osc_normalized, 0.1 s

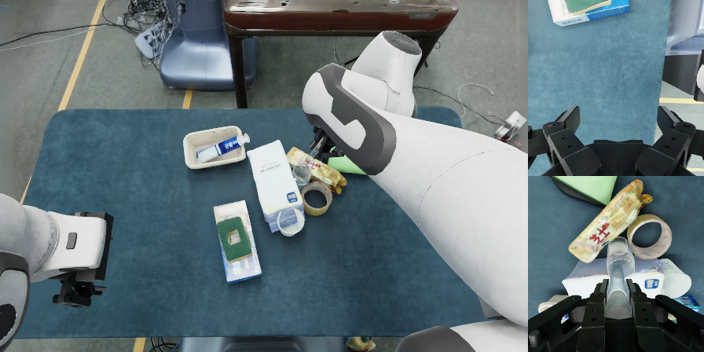R 609 -180 206, -7 27 -96, -98 -20 1, 19. L 328 258 315, 0 -2 -100, -100 -3 0, 85. Camera 251 -40 874, 40 0 -92, -2 -100 -1

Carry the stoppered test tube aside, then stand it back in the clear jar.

[-0.001, 0.000, 0.111, -0.016, -0.005, 0.003, 1.00, 0.000, 0.000, 0.000, 0.000, 0.000, 0.000, -1.00]
